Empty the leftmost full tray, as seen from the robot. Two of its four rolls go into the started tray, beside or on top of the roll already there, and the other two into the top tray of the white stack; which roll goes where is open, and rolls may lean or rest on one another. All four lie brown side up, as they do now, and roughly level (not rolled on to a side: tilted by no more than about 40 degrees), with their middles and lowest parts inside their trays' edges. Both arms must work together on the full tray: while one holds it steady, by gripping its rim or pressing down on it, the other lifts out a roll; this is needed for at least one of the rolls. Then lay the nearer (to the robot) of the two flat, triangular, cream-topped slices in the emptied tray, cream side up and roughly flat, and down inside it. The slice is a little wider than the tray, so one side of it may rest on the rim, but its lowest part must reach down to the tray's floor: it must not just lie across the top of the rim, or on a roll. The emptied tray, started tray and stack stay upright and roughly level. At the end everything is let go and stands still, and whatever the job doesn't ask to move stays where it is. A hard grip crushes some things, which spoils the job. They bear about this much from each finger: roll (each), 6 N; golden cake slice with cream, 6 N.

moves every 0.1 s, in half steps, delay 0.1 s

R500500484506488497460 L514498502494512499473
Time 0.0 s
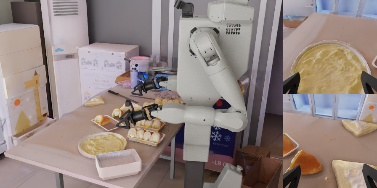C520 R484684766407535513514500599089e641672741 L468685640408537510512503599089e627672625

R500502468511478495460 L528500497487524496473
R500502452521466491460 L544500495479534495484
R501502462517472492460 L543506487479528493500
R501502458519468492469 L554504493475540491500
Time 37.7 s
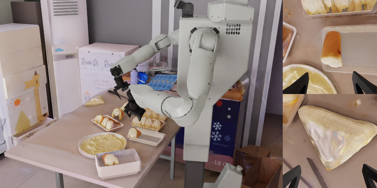C520 R471702787535593510412536471089e541612828 L491693666499591542588520457063e552636553

L500532516
L499522512
L499510504
L498504502
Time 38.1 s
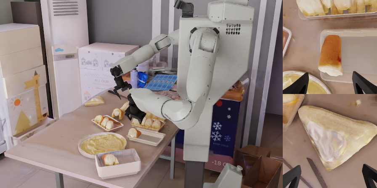C520 R471702787535593510412536471089e541612828 L492698668500591542588520458063e553639556

hold
hold
R507518505 L498518516
R513538508 L498536534500502500500
R521550509 L500552548
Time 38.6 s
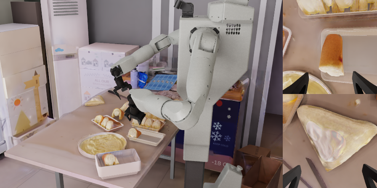C520 R471705787534594510411535471089e542613828 L491702670499591541588520457063e552642558

R525554509 L498554551
R521546505 L492546531
R515538504e511526495 L494536515
R512532501e511526495 L497530506
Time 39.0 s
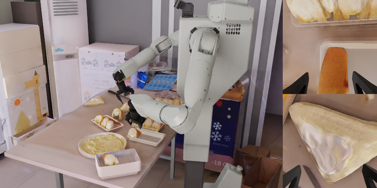C520 R475714790535593511411536471089e544617828 L492711678500590543588520457063e552649564

R516534498 L496532499
R514528496 L498526498
R508520497 L502520502
R502510498 L506510501500502498483
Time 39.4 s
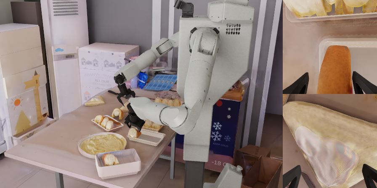C520 R477718790535593510411536471089e545619827 L490715677499591542588520457063e552650566

R500504498 L508504499500502498483
L504500498500500500491
R500500496
R500500496
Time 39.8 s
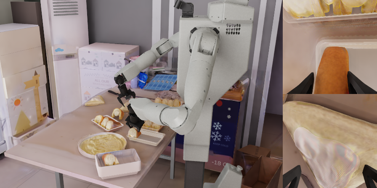C520 R477719790535593510411536471089e545620827 L491716677500591542588520457048e552650566

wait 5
R500500500500500500484
R500500500500500500484
R500500500500500500491
hold
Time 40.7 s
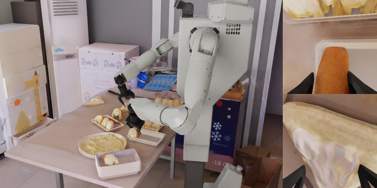C520 R477719790535593510411536471075e545620827 L491716677500591542588520457048e552650566

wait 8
R498498500 L500498500
R498496500 L500496500
R492494503 L500490500
R488490503 L500488500
R488486503 L500484500
R487482506 L498482498
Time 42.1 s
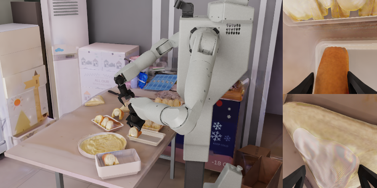C520 R476719790535593511412537471075e545620827 L493715677500591542588520456048e552650565

R489480507 L496482499
R491482505 L496484499
R495488505 L494488499
R499492504 L492492501
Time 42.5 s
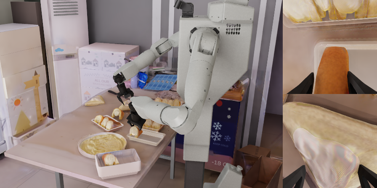C520 R475716791535593511412537471075e544619827 L493713677501591542588520456048e552649565

R500496502 L494496501
R498496502 L494496501
R499496504 L494496499
R499496504 L494496501
R498496502 L496496500
hold
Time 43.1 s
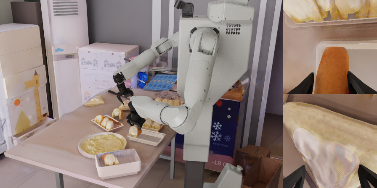C520 R475716790535593511412537471075e544619827 L493713677500591542588520456048e552649565

hold
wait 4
R500480500 L500476500
R500460500 L500452500
R498428500 L496422497
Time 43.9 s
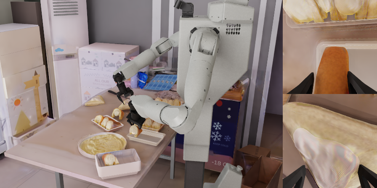C520 R475713791536593511412537470075e545617828 L493708677501591542588519456048e551647564

R494408501 L493408493
R498404496 L491412477500496502500
R497412490 L489424463500492502500
R506430467498498502500 L489448425498484500500
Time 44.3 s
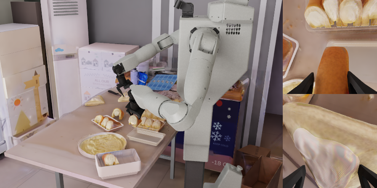C520 R475695790535593511412537471075e546611832 L491691674499590543589521459048e551640558

R512444450498496502500 L489464397498478498500
R520466421496494502500 L489486378496474499500
R513486442496494502500e486484498 L498504405494480497500
R517494429496494502500e481488492 L501508409496480497500
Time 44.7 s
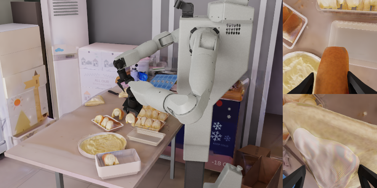C520 R478687779534593510413535467075e546608833 L487684655492591541594520473048e556627547

R504492453 L498500434500484498500
R508490422497492504500 L502506417498484496500
R509500442496494502500 L497504426496486499500e528438468
R518502417494492503500 L496502418496484499500e526422467
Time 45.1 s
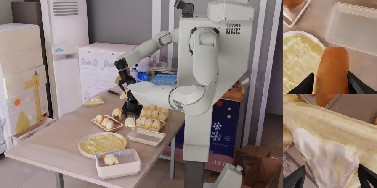C520 R480686769532594510413534464075e543607831 L485682642488590541597520485048e561614539

R515504442496494502500 L499508428498484498500
R520506419496492502500 L505510425498486496500
R515506442 L500506419496486497500
R522506417496492500500 L496504422496486499500
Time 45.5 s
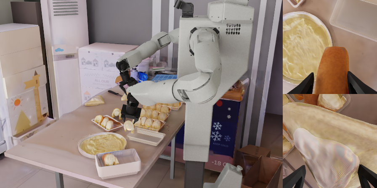C520 R483685757530595509414531460075e540609828 L484683629484590540598519496048e563597534

R515504442 L491500425496486500500
R510504467 L495500442496490499500
R515504442498494502500 L495500440496490499500
R514506450e478500485 L493498440500486500500
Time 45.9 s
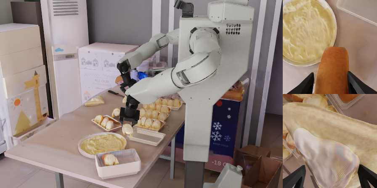C520 R484685749529595508414530458075e536611825 L481681619479590538598521505048e561578532

R524504414494492503500 L494498416498482498500
R517502439496494500500 L485492425496486500500
R516498417494492503500 L477488426496486502500
R523500394495490505500 L477486430499484504500
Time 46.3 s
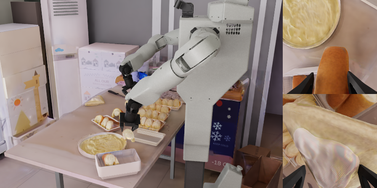C520 R488686736529596507416529454075e530613819 L480681605477591535597519515048e560564533

R532502369495488505500 L482492424498484502500
R539504360492486503500 L484494419496484500500
R538504364492486503500 L481500430498484502500
R536504369492488503500 L482508438498486502500
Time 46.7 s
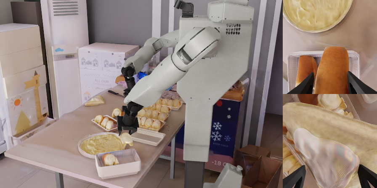C520 R493686713525597505419524447075e521617808 L479681591474591532595518527048e561558534

R538504366492488503500 L489516457498492502500
R538504364494486503500 L493520475
R538504366495486505500 L499520490
R536504367493488505500 L502520498
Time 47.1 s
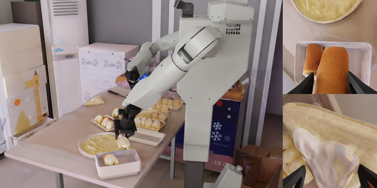C520 R500685688522598503423519439075e513623792 L476683586471591530593519530048e561558534

R532514385494490503500 L504516500
R530524402496492502500 L504510498
R522540431496494502500 L501506496
R518548451 L501504496
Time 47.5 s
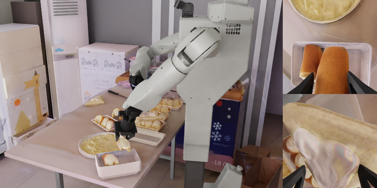C520 R504689669519598500426515435075e509628778 L476684586472591531593519530048e562560533

R513552474 L501504496
R508552487 L501504496
R505538491 L502504498
R505528493e519532492
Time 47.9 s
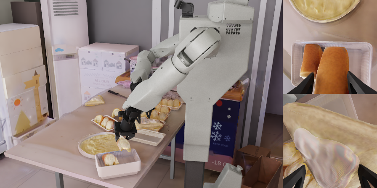C520 R505698667520598501426515435075e510633774 L476685585472591530593519530048e562560533

R505514493e515524494
R509508495
R508504497
hold
